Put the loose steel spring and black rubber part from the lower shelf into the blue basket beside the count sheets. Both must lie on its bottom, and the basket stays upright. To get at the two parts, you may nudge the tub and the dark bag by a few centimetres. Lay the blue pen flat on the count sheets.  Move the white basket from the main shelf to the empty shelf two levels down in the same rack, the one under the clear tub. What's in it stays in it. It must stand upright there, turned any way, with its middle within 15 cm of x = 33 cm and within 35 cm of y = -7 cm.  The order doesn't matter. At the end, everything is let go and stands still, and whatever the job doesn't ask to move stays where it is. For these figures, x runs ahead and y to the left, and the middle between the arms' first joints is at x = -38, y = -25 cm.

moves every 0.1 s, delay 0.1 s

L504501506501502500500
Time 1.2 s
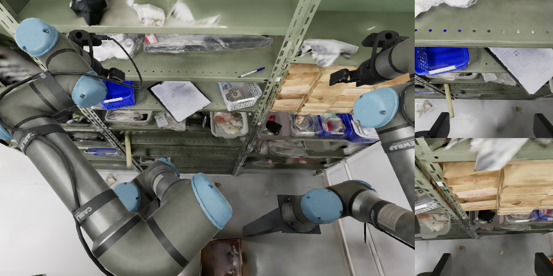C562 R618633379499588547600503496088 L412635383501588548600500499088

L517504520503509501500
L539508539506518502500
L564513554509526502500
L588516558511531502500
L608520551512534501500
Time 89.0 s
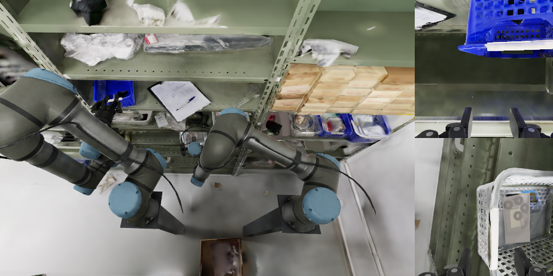C562 R475823409492587548484451586051 L383689412500511599400500500044

done
